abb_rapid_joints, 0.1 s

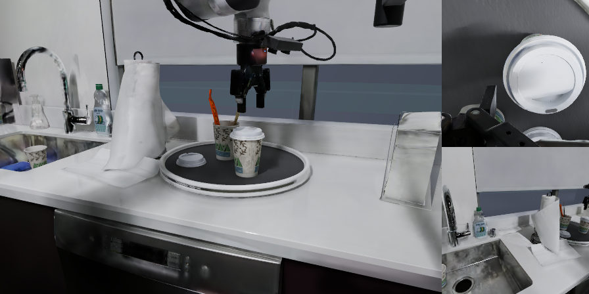R joints -35 30 17 -82 -10 113 -96, 657 -266 195, 1 -2 -100, -98 18 -2, 84. Camera -49 -541 310, 86 44 -27, 46 -89 0
MoveAbsJ [-35.3,30.4,17.4,-81.9,-10.1,112.6,-96.4], vmax, fine, tool0;
g_MoveTo 83.6;

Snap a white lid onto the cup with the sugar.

MoveAbsJ [-35.5,29.1,18.1,-78.7,-8.8,107.2,-97.3], vmax, fine, tool0;
g_MoveTo 84.0;
